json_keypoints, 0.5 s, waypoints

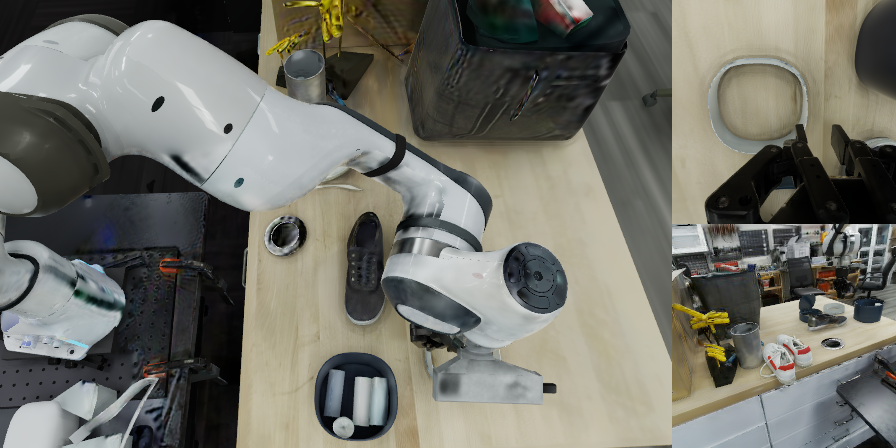R 657 -124 113, -6 1 -100, -100 8 6, 30. Camera 481 -261 845, 2 46 -89, 100 -6 -1
{"arm": {"points": [663.8, -125.4, 233.1, 681.9, -126.3, 111.9, 632.3, -122.3, 114.7]}}

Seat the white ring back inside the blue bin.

{"arm": {"points": [659.2, -124.1, 159.4, 677.9, -125.2, 38.3, 628.5, -121.0, 40.8]}}
